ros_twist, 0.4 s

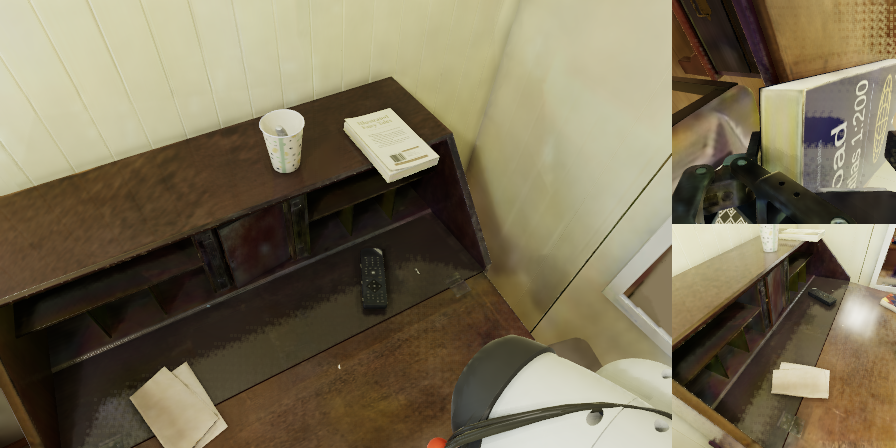R 176 -423 -30, 75 -28 -60, 54 -26 80, 89. Camera 148 -2 897, 57 -28 -77, -44 -90 0

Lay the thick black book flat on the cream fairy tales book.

twist: {linear: {x: -0.015, y: 0.001, z: 0.078}, angular: {x: -0.05, y: -0.14, z: -0.02}}
gripper: {position: 0.082}
